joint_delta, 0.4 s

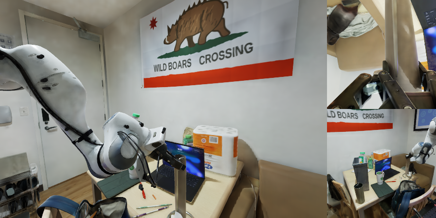R joints -14 22 -22 -122 -43 198 40, 648 -320 280, 69 -31 -65, 41 91 1, 43. Camera 211 -619 582, 75 66 -12, 66 -75 -2

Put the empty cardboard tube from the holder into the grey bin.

R162400877503508351436459
